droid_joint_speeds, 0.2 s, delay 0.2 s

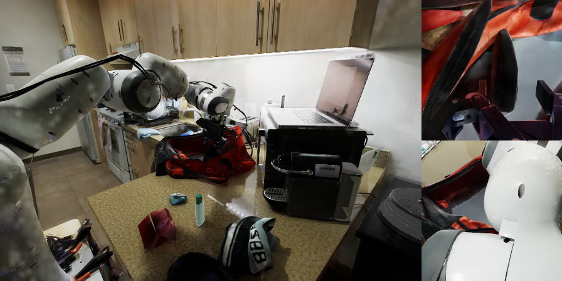R joints 11 57 0 -58 19 113 -8, 750 219 128, -7 29 -96, -19 94 30, 62. Camera 93 -515 530, 63 70 -33, 74 -67 -2

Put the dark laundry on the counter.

[0.01, 0.03, -0.03, 0.05, 0.03, -0.05, -0.03, 0.77]
